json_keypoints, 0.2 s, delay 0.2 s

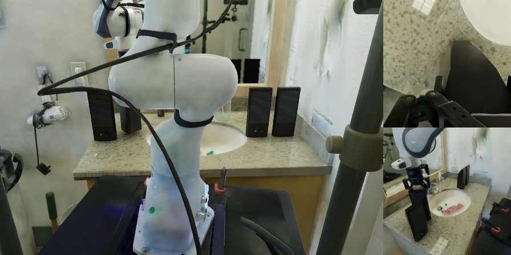R 541 296 185, -4 -4 -100, -76 -64 6, 76. Camera -564 -122 526, 90 14 -40, 15 -99 0
{"arm": {"points": [546.0, 300.8, 304.5, 577.7, 326.7, 181.9, 504.2, 264.9, 187.5]}}

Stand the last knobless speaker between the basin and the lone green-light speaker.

{"arm": {"points": [533.1, 295.2, 316.2, 547.4, 319.2, 196.2, 522.0, 268.8, 196.4]}}
